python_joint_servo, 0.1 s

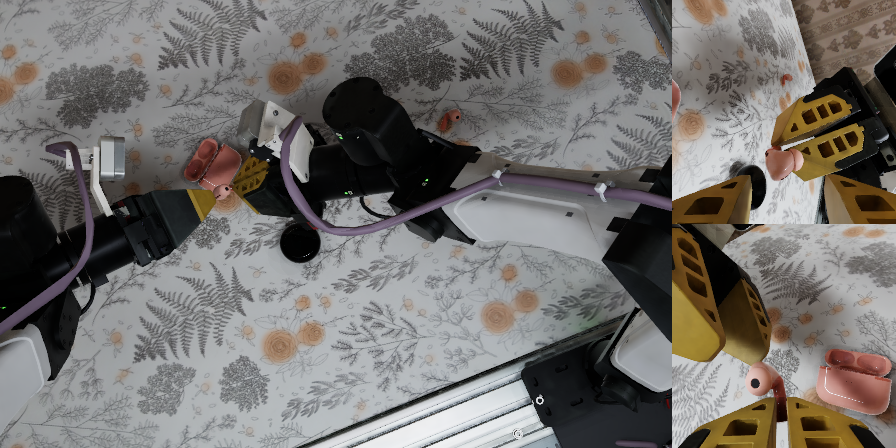R joints 31 104 48 26 -34 0, 333 18 95, 31 85 -42, 85 -44 -28, 5. L joints -17 102 43 25 61 -38, 330 67 108, 17 -95 -27, -30 -31 90, 36. Camera 133 -6 762, 18 -8 -98, -36 -93 1
right.servo_j([0.534, 1.813, 0.834, 0.462, -0.591, 0.008])
right.gripper.move(0.005)
left.servo_j([-0.305, 1.780, 0.754, 0.435, 1.066, -0.664])
left.gripper.move(0.036)

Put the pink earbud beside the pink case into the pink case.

right.gripper.move(0.000)
left.servo_j([-0.354, 1.747, 0.776, 0.343, 0.955, -0.726])
left.gripper.move(0.032)
